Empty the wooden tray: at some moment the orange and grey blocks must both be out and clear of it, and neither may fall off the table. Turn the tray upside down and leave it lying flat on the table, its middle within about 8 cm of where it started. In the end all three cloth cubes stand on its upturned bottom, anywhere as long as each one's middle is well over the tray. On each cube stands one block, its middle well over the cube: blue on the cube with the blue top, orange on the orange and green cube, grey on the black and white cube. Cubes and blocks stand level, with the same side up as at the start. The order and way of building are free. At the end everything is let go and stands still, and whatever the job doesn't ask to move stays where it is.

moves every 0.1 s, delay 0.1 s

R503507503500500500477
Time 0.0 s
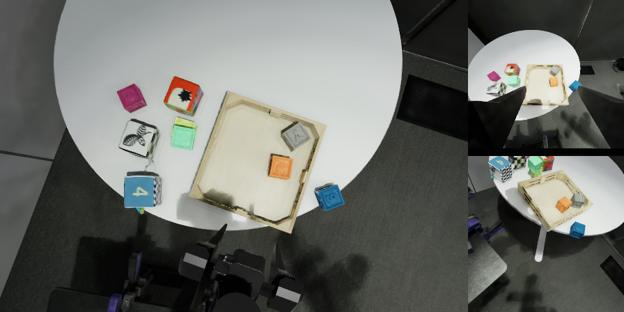C584 R508648230526566570594500466087

R505515507500499500478
R509527512500498500491
R511534515500498500510
R516545520501497500500
R518552524501496499500
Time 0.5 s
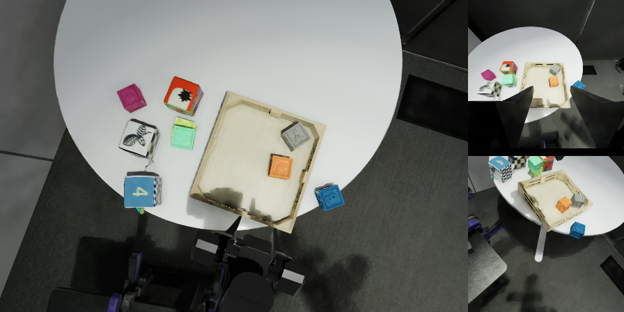C584 R512660235524566571595500467062

R521559526501496499500
R521561527500496500500
R522562527500496500500
R522562527501495500500
R520557525501495499500
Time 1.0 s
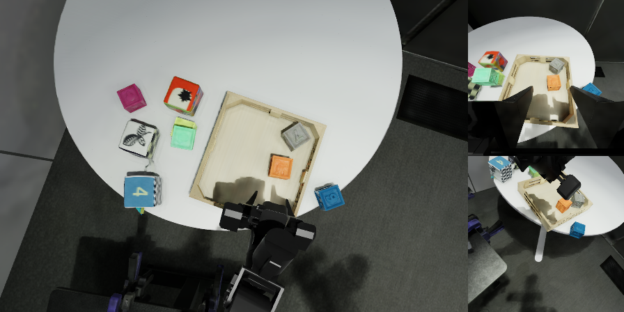C584 R522691247519566572597500474063

R518553523501496499500
R514542519501497500500
R512534515500497500500
R508522511
R506516507
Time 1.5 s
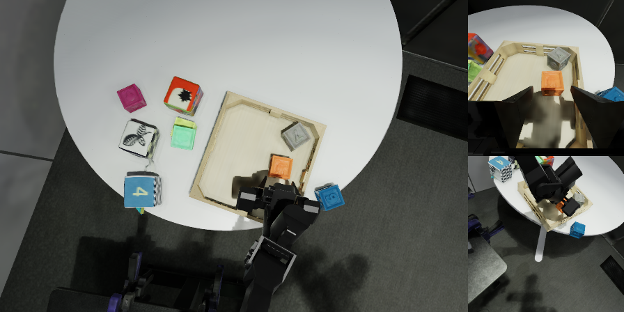C584 R530714257515566574598500480063

R504507504
R502501502
hold
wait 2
R501504505501499500500
R502509509
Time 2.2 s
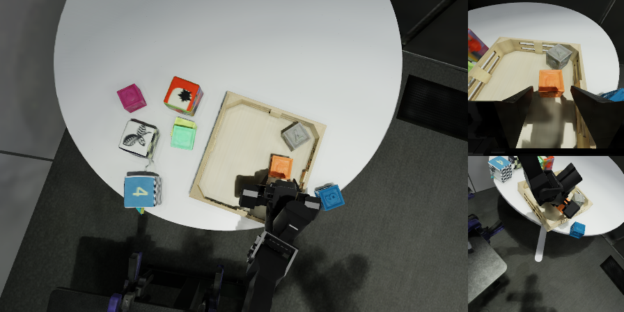C584 R531716258515566574598500481063

R503515514
R504518517
R503518516
R503515514
R502510510
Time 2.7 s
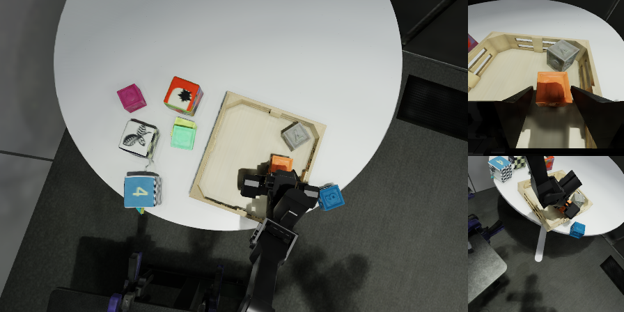C584 R532725265514565574598500481063

R502507507
R502504503
hold
hold
hold
